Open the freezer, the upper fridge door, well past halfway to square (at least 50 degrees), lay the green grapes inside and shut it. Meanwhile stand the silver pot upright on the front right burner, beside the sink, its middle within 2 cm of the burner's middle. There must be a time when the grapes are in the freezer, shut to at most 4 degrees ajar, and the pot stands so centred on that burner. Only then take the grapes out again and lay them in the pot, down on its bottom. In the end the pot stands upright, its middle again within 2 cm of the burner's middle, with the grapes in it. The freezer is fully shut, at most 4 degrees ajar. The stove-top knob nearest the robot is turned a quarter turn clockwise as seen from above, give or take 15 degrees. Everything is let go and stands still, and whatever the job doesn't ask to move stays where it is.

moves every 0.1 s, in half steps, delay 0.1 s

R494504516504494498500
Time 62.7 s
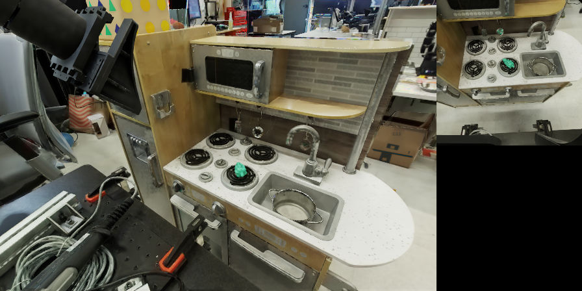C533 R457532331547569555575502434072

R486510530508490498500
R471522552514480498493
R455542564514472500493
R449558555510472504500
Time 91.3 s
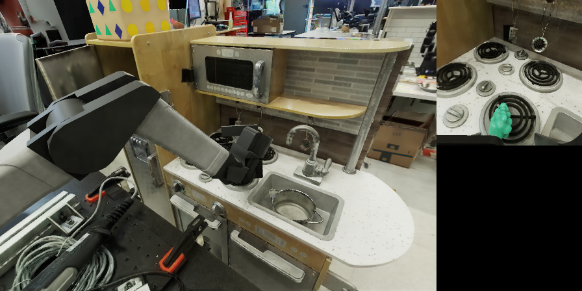C533 R508607380504543590600496497071

R476540510492520508500
R460562510488526514500
R460572520488522514500
R466578520488516514500
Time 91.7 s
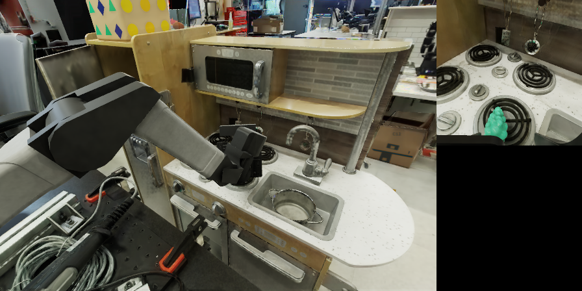C533 R508609384512542590599495489071

R478574514490512514500
R494556514494510508500
R504530520496508504500
R502514524
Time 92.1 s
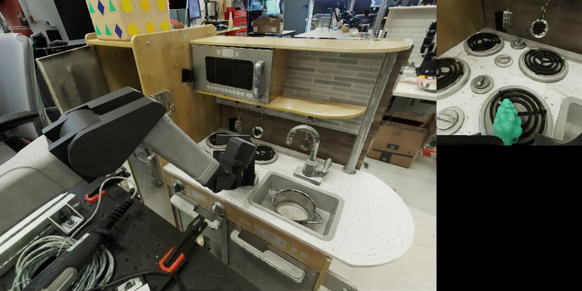C533 R506619385513546588599499485071

R498514526
R490520518
R488528516496504504500
R486530514496504506500
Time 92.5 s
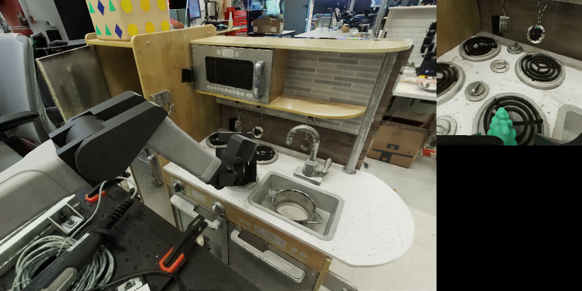C533 R507618388514545588599498485071

R488528516496504506500
R488522514496502504500
R488516510496502504500
R488514508496502504495
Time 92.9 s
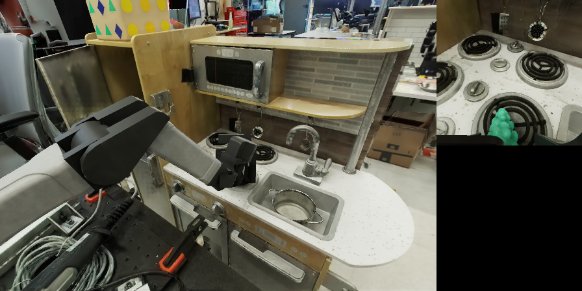C533 R507620389514545588599498485071

R488516506496502504495
R488516506496502504490
R488516506496502504490
R488516504496502504490
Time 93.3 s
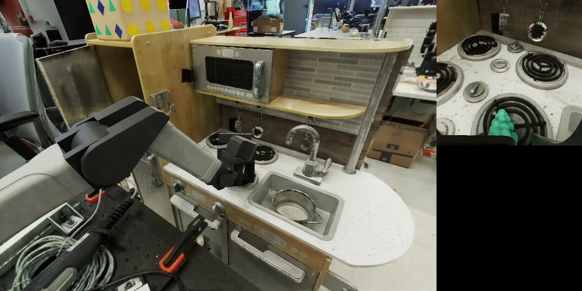C533 R506621390514546588599499485051

R492510502498502502490
R498504500498502502490
R502500498498502500490
R502500498500502500490
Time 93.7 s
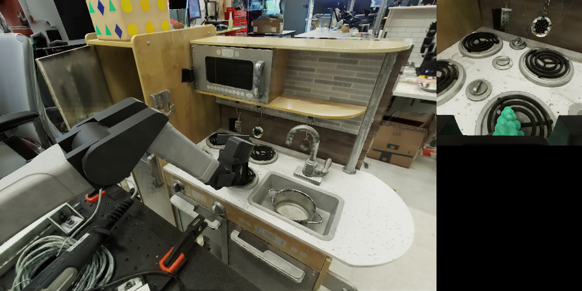C533 R505622390514547587599500484038

R502498500500500500495
R502498500500500500490
R502498500500500500495
R502498500500500500495
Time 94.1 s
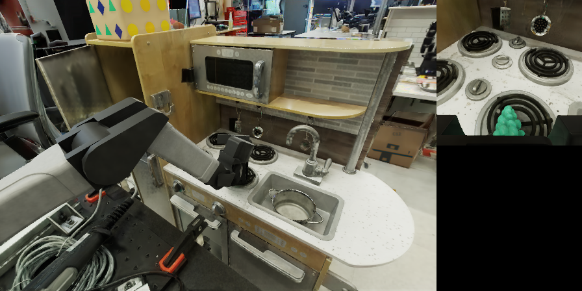C533 R506622390514548587599500484036

R502498500500500500495
R502498500500500500505
hold
hold
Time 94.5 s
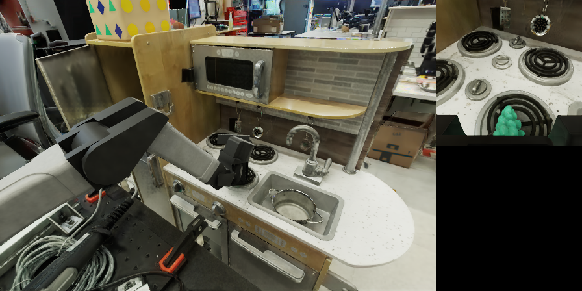C533 R506622390514548587599500484036

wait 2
R500490500
R500480500
R500446498
R500412496
R492374494
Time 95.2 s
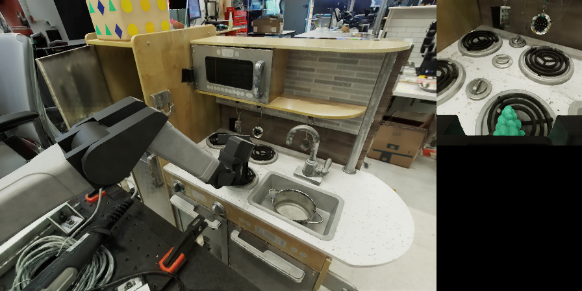C533 R504620389513551585599503484036

R490336498506500494500
R496358504508500490500
R466374504510500490500
R424402495506502496500
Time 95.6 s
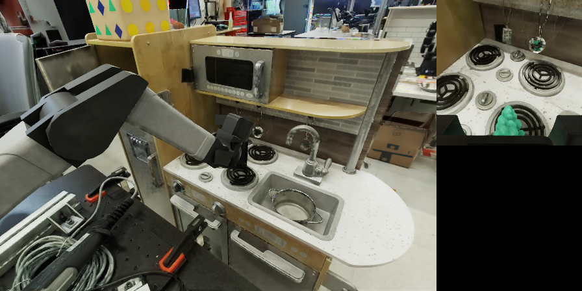C533 R504602389515547587599499483036

R396430491
R396434499504500500500
R408430499508502498500
R442440495506504498500
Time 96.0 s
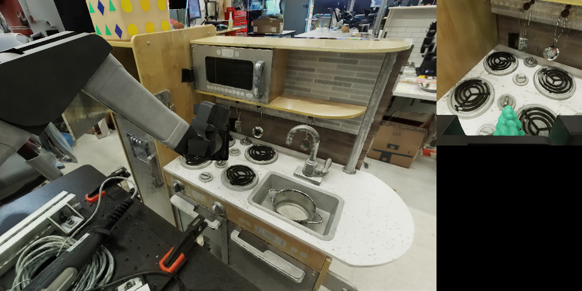C533 R487596388514547587599500485036

R444442491506506498500
R438442491506506496500
R418440489506504498500
R436444497506502498500
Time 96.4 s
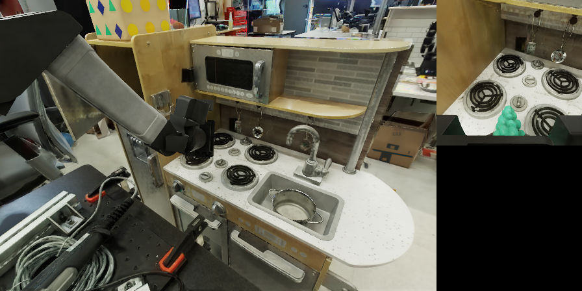C533 R477592387515547587598500483036

R436442495506502498500
R434442491508504498500
R422442487508506498500
R438448493506504498500
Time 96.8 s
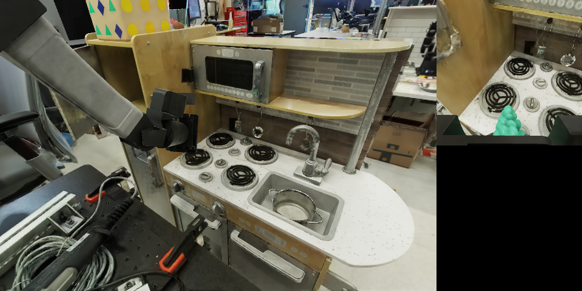C533 R465586387515545588599500483036

R436450493506504498500
R434450489506506498500
R420448487506506498500
R438452491508504498500
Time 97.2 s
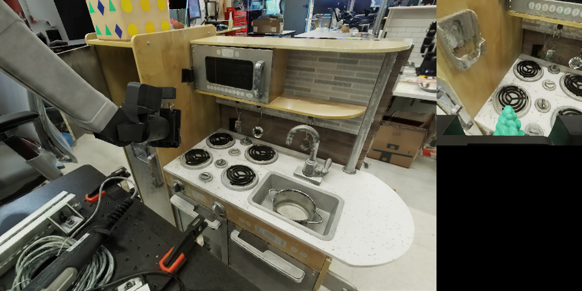C533 R455583387516545588598500482036

R440452499510504498500
R436456503510506498500
R422458505510508498500
R436462503508506498500
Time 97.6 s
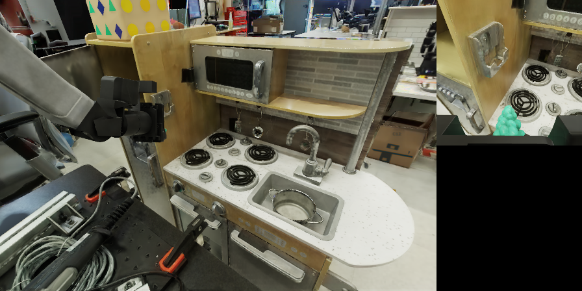C533 R444579390516542589598500482036

R444464511510506498500
R446466519510508498500
R438466527512510498500
R448470521510506500500
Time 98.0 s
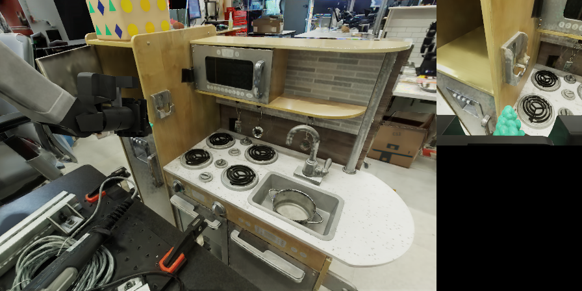C533 R434577394518539590598499481036

R456470532512508498500
R458472542514510498500
R451472557516510498500
R458486542512506500500
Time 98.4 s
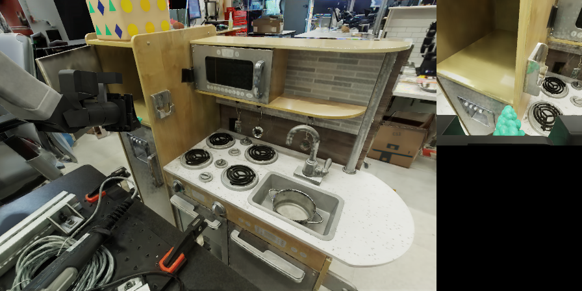C533 R423573402519533592598499480036

R462492542510506500500
R463492550510508498500
R457486562512508498500
R457486572512506498500
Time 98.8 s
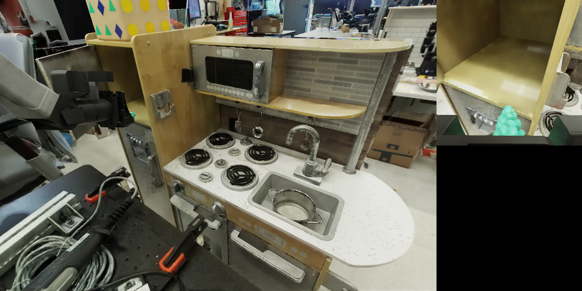C533 R416574411521530593598499478036

R469486578512506500500
R485490566508506500500
R497496566504506500500
R503498572
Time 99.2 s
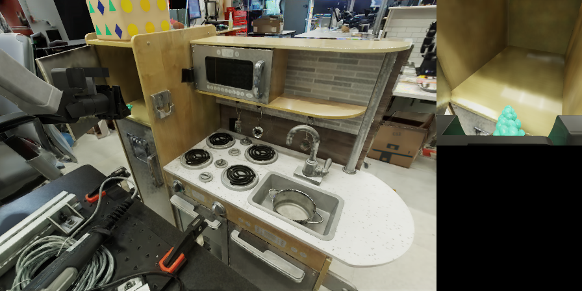C533 R414573422523526594597499476036

R503496558
R507496558
R515498566
R513498550
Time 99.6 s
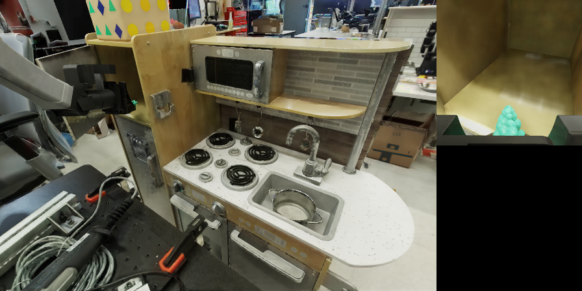C533 R414573435524526594597499475036

R514500546
R518502544
R519500548
R520500532
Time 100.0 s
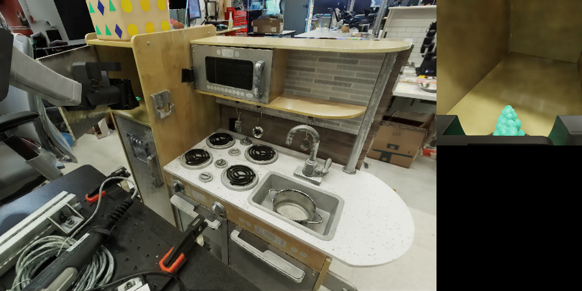C533 R415574443524526594597499475036

R522506524
R520510522
R518514522
R516516518
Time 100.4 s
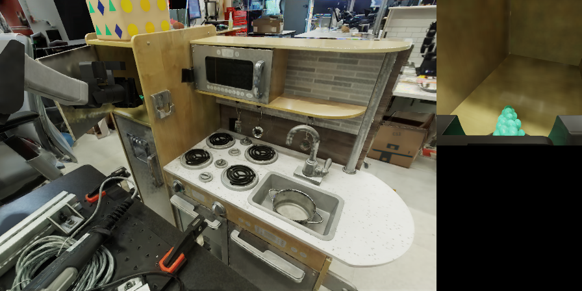C533 R416575446525525593597499474036

R514514516
R514514512
R514514510
R512516508
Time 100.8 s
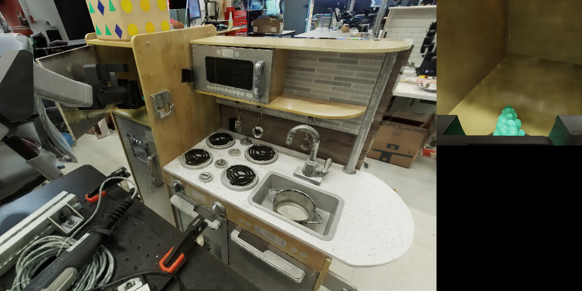C533 R417577448525525593597499474036

R512514504
R512510502
R510506500
R510502500502498500522
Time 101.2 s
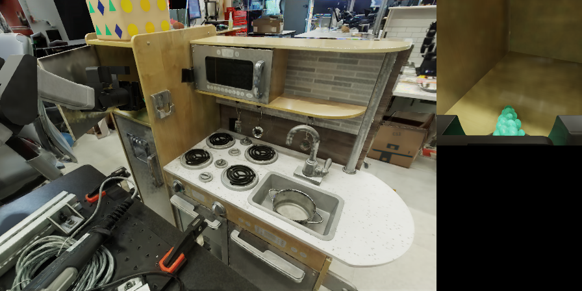C533 R417578449525525593597499474036

R510502500502498500522
R510502500502498500515
R510504500
R506506498
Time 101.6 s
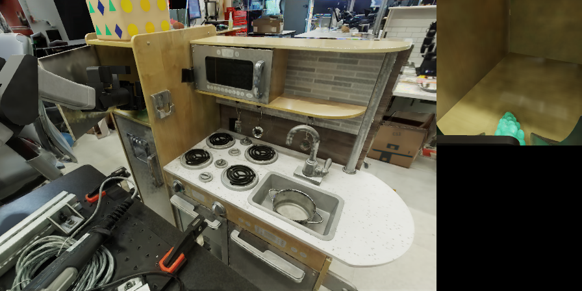C533 R418578449525524594597500474059

R502506498
R498508498
R496510498
R498510496
